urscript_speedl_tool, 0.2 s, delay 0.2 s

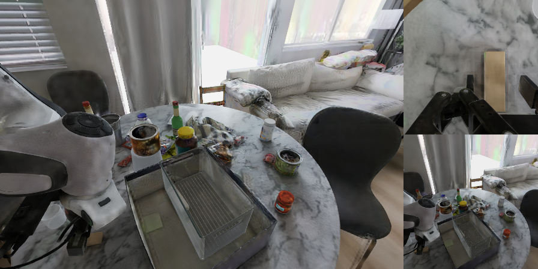R -290 479 228, -33 94 -6, -18 0 98, 56. Camera 504, 1 58 82, 100 -1 0

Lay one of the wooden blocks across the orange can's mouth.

speedl(in_tool([0.001, -0.001, 0.002, 0.02, 0.02, 0.00]), a=5)
rq_move(206)
